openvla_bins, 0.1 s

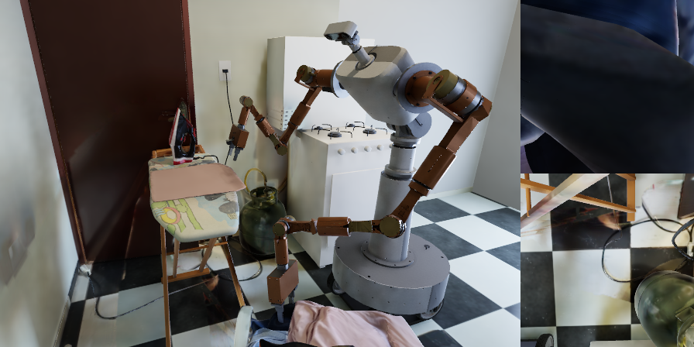R -143 -93 1668, -29 92 25, -34 -35 87, 84. L 87 460 1078, 8 99 11, 46 -14 88, 84. Camera 507, 0 -94 -34

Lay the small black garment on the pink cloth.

128 128 128 128 128 128 254 128 128 128 128 128 128 244
